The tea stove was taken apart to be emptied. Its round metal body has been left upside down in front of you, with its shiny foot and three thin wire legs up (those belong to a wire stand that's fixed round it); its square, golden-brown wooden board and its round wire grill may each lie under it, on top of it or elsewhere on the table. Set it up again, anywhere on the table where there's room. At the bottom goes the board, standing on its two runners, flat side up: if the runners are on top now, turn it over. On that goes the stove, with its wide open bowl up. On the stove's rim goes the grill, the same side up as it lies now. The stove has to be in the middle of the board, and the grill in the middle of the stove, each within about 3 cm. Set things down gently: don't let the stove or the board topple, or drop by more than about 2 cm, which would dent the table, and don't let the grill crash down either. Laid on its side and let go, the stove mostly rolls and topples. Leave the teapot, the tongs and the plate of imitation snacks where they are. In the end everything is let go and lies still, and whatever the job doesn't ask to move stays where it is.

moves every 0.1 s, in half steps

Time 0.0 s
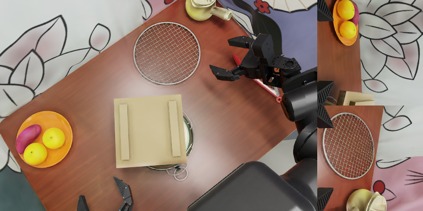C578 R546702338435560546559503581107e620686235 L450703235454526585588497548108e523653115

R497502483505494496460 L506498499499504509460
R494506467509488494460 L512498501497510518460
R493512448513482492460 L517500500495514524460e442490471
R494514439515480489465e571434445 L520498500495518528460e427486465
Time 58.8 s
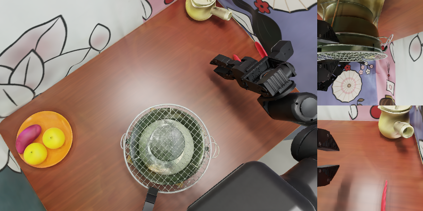C578 R548707329458578546552563442028e646664257 L496688228530516594506401515033e507634104

L493506465
L495506479
L494504484
L494502484
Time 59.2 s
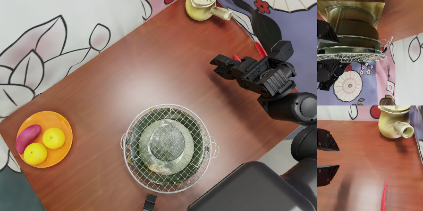C578 R548707329458578546552563442028e646664257 L495689224530517594506401516033e506629104

L494504481
L496502482e488478496
L494502484e487476498
L496502485
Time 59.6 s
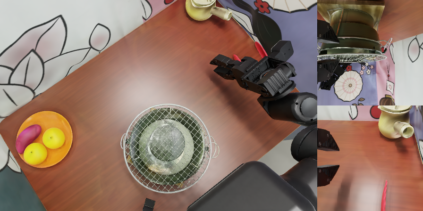C578 R548707329458578546552563442028e646664257 L494688221530517594506401516033e505625103

L497502488
L499504492
L498504496
hold
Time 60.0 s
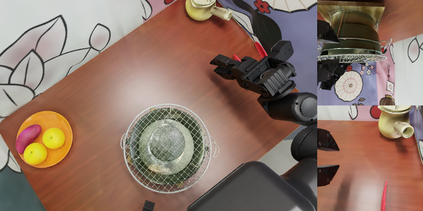C578 R548707329458578546552563442028e646664257 L494689220530517594506401516033e505624103

hold
hold
hold
hold
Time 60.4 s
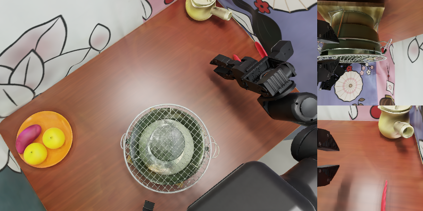C578 R548707329458578546552563442028e646664257 L494689220530517594506401516033e505624103

hold
hold
hold
hold
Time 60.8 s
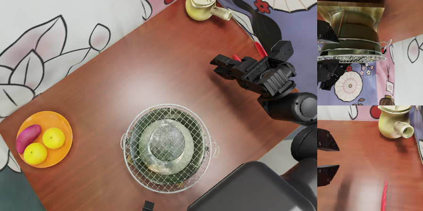C578 R548707329458578546552563442028e646664257 L493689220530517594506402516033e505624103

hold
hold
hold
hold
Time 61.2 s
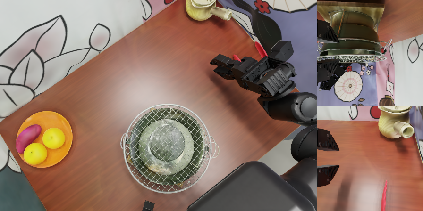C578 R548707329458578546552563442028e646664257 L493689220530517594506402516033e505624103

done
